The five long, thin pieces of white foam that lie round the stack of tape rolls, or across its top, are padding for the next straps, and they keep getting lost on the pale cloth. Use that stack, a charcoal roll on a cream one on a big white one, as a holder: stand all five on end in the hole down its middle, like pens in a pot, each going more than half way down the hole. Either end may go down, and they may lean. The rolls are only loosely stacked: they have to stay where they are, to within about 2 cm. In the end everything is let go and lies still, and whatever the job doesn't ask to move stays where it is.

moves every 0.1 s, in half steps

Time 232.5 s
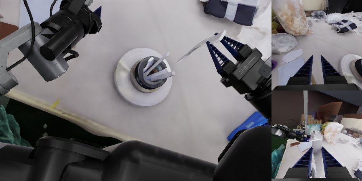C571 R580609301432509572572489569032e669603196 L516659342548543576584501446030e437624242

R438498468
R440500466
R457500475
R472514483
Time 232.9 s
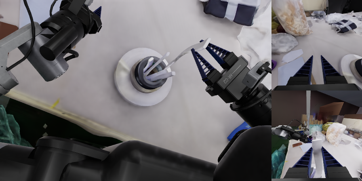C571 R570610296431508572571489569032e664619199 L516659342548543576584501446030e437624242

R478526488
R480528487
R485522490
R487518491
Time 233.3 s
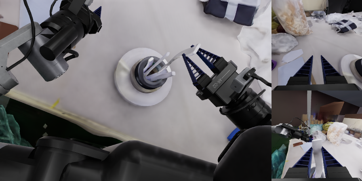C571 R567615294431508572571489569032e660625198 L516659342548543576584501446030e437624242

R489514493
R492512494
R492512494
R490512495
